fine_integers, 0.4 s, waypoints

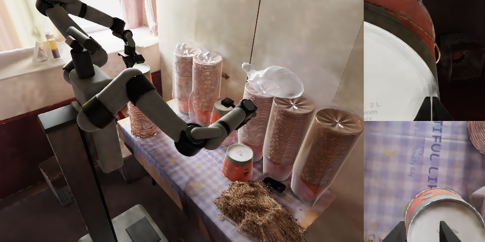R 503 -240 292, -2 49 -87, 100 9 3, 24. L 293 321 437, -15 5 -99, -99 -8 15, 1. Camera -225 -815 991, 49 64 -59, 79 -61 0
50265,-23986,29184,-18462,-20265,-5094,2431,29293,32062,43700,22497,-20819,-2235,140

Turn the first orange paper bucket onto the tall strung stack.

51852,-25873,26633,-18453,-22775,-1812,2418,29546,32150,40822,22482,-20716,-2300,0
